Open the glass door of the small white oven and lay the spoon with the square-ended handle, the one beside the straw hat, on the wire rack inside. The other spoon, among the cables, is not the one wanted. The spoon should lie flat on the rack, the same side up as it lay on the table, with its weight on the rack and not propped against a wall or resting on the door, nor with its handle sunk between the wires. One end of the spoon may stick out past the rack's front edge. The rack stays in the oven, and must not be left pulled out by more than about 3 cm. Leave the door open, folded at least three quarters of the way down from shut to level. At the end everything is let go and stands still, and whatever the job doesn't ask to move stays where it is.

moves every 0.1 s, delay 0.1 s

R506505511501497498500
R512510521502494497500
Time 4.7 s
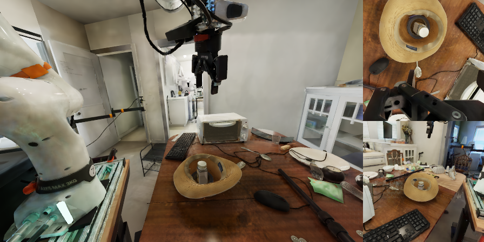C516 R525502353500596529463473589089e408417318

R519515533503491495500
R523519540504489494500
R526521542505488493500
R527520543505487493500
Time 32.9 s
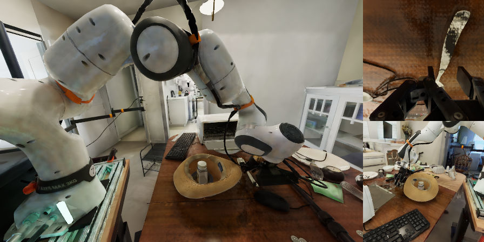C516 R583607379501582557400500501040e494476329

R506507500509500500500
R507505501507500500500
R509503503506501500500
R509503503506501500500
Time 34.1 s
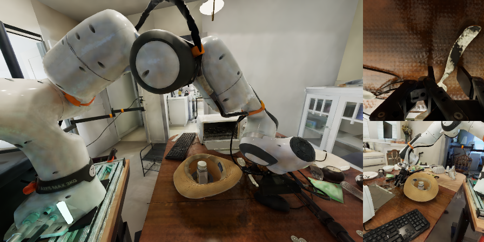C516 R584609379501576565400500502040e496481325

hold
hold
hold
hold
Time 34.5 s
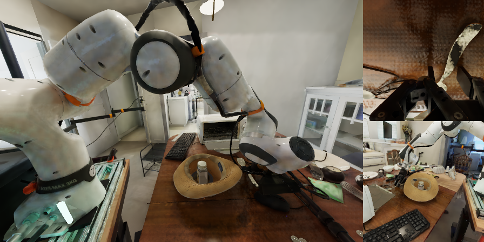C516 R584609380501576565400500501040e496481325

R499499498
R499499497
R499499497
R499499497499501500460
R499499498499501500460
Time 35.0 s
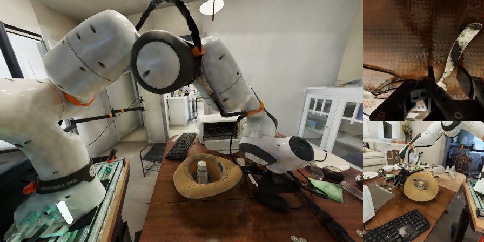C516 R584609379501576565400500501037e496481325

R499499499499501500463
R499500499499501500473
R498500499499501500482
R498500499499501500489
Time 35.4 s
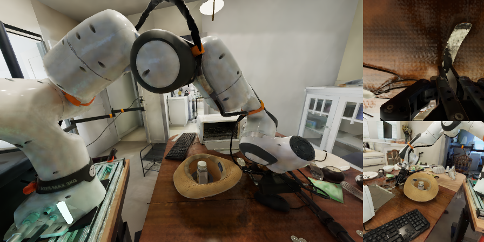C516 R584609379501576565400500501011e495481325

R498500500499501500489
R498500500500500501489
hold
hold
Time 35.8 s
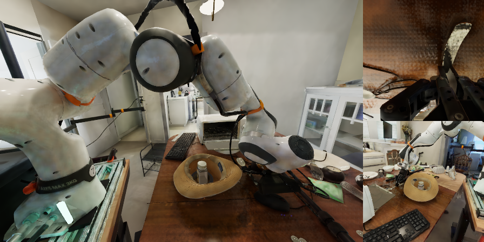C516 R584609379501577564400500501011e495481325

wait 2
R500498500
R500495500
R502483504
R504471508500498500490
R504454519
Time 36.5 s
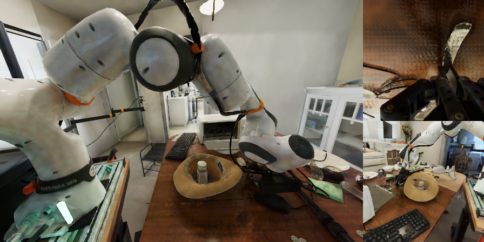C516 R585607379502577564400500502011e495478326

R502441527500496501490
R494439540500496501490
R487443548500497501490
R479459549
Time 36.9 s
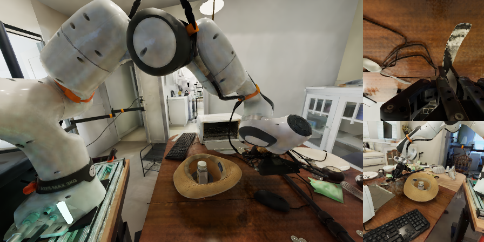C516 R587590390502576565400501501011e492471330

R475473547
R476483544
R484491529
R485494529
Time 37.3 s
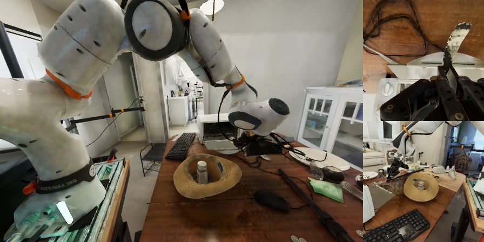C516 R580584402499577564400499499011e489464335

R487495529
R487495531501502499490
R488495531
R493495523
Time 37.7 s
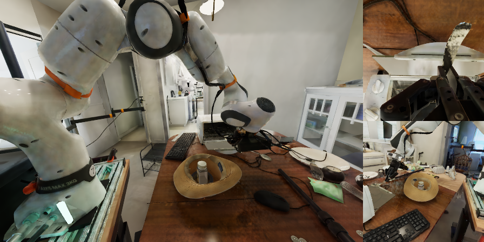C516 R575584412499577564400499499011e488462338

R495495520
R497495516501502499490
R497494515
R498494515
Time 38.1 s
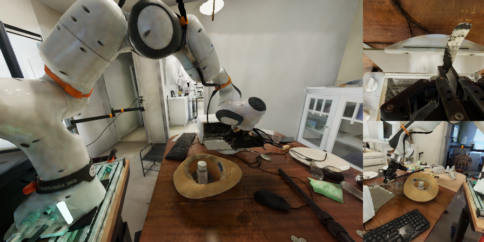C516 R573584416499577563400499500011e487461340

R498494515
R499494514
R499495514
R499495514501502499490
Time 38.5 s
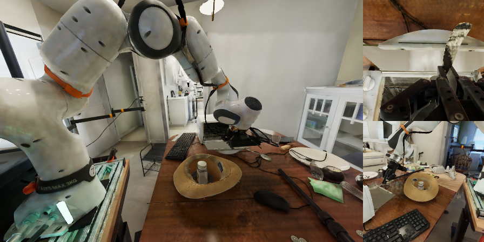C516 R571584419499577563400499500011e487461341

R500495511
R501495509
R502494507
R503494505
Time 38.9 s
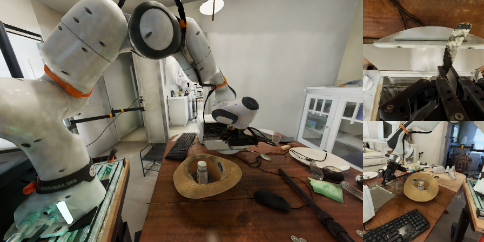C516 R570584421500578563400499501011e486461342

R503494505
R503495505
R502496503
R501498501
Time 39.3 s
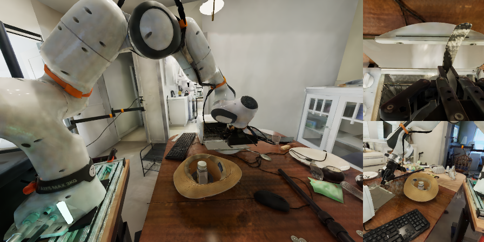C516 R571583422501577563400500502011e486461342

hold
hold
hold
hold
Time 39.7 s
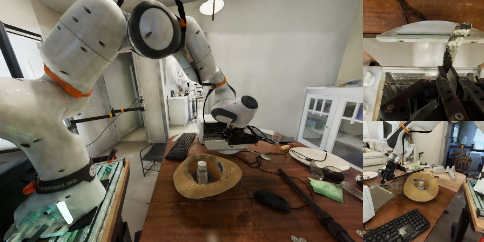C516 R571582422501577564400500502011e486461342

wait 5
R499502511
R498503523
R496504537
R497507547
R500508546
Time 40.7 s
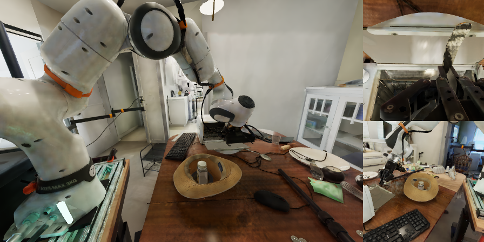C516 R568582429500577564400499501011e486461345

R503510548
R505511548
R507511543
R508512545
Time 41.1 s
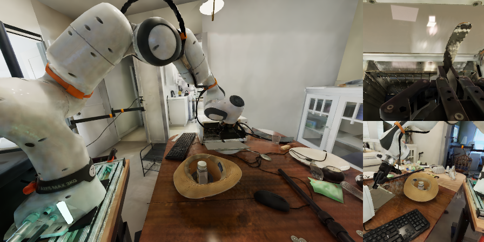C516 R565582443500576565400499501011e485464351

R508513546
R509513539
R511514537
R512515532
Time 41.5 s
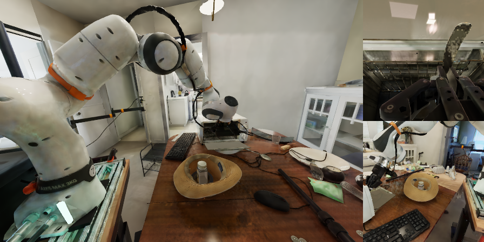C516 R564583453500576565400499501011e485468357

R513514527
R513514524
R512514521
R512513518
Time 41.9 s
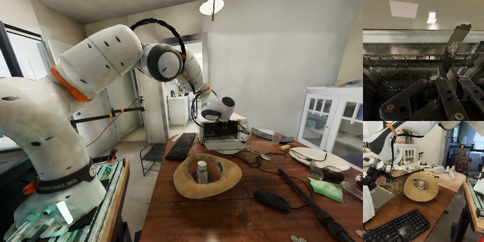C516 R564585461500576565400499502011e485473361

R511513516
R510512513
R509513511
R508514510
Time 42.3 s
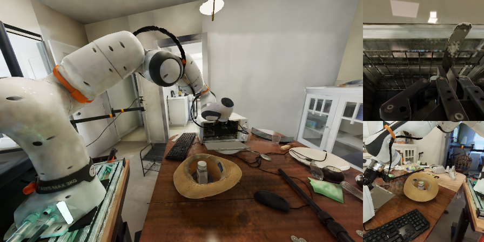C516 R565586465501576565400499502011e484477364

R507515510
R507514509
R507512507
R507511505
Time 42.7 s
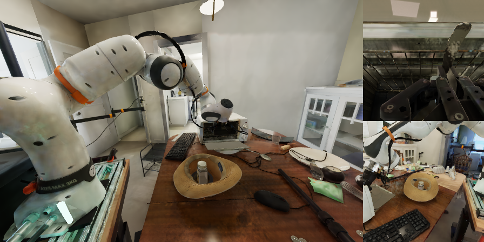C516 R565588467501576565400499503011e484479365

R506509503
R506508502
R505508502
R505508502
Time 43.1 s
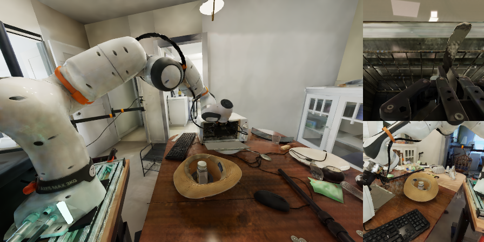C516 R566588467502576565400500503011e484481366

R504507502
R502505502
R502502502
hold
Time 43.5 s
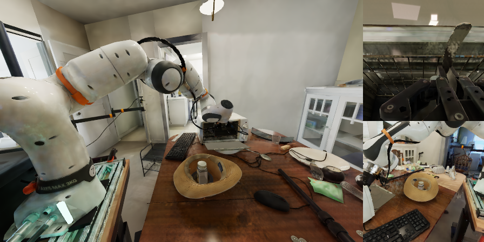C516 R567591468501577564400500502011e484483367

R501498500
R500498499
R499498499
R498499499
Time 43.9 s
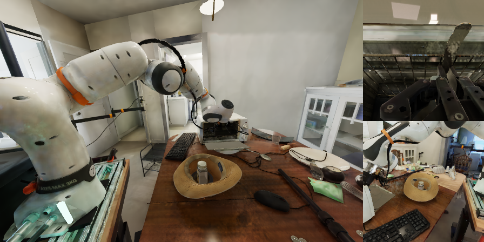C516 R567590468501577564400500502011e484484367

R498499499
R498499499
R498499499
R498499499
R498499499500500500521
R498499499500500500521
R498499499500500500521
R498499499500500500512
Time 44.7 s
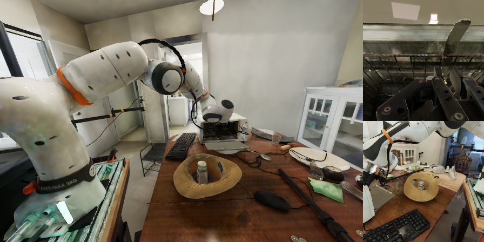C516 R567590468501577564400500502025e484484367

R498499499
R498499499
R498499499
R499499499
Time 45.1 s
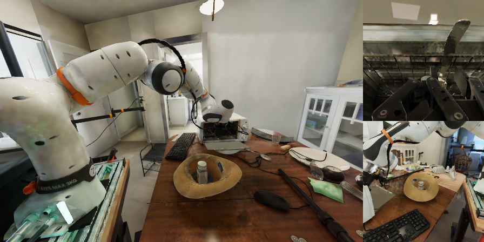C516 R567590468501577564400500502033e484483367

hold
hold
hold
hold
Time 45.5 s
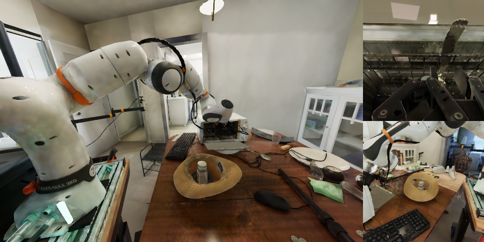C516 R567590468501577564400500502033e484483367

R501496492
R500492486
R500487479
R500483475
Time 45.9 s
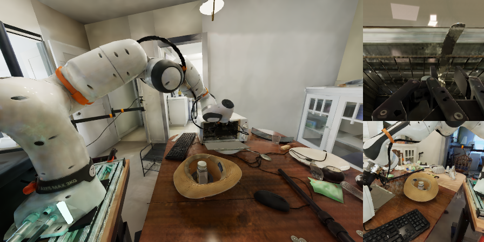C516 R567589465501577563400499502033e485480365

R499478469
R497475464
R496471457
R495468451
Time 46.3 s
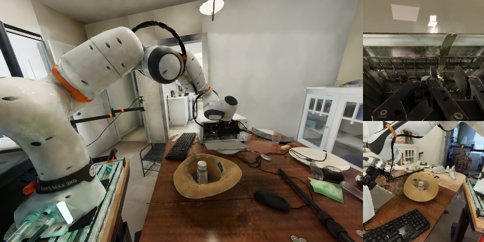C516 R568583456501577563400499502033e485471359

R494466447
R493465446
R491468452
R490470458
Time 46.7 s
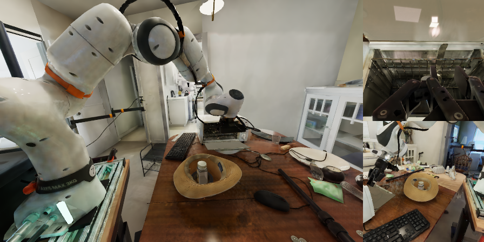C516 R569575442502578563400500503033e484461351

R491479474
R492486488
R494492499
R496496505
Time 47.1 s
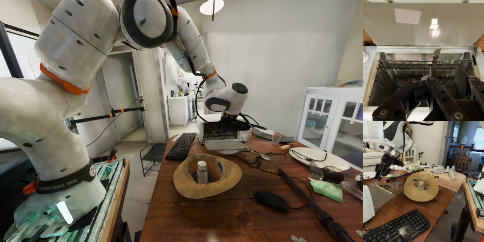C516 R567570432502578562400500503033e481453345

R499497506503499500500
R502496505503499500500
R503496504
R504496503
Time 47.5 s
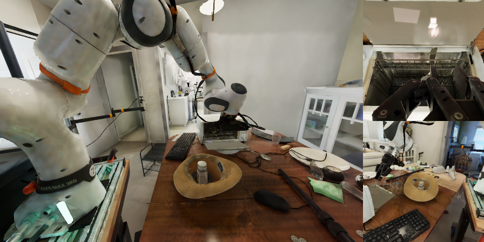C516 R565569432501577563400500502033e481453345

R504497503
R505498502
R504499502
R503500501
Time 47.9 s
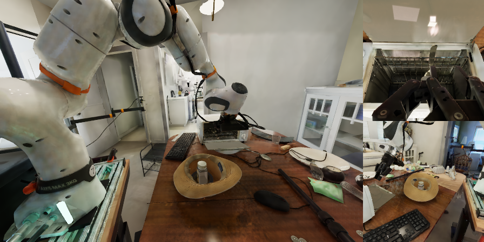C516 R565568433501577564400500502033e481452345

R502502501
R502503500
R501503500
R501503500
R501503500
R501503500
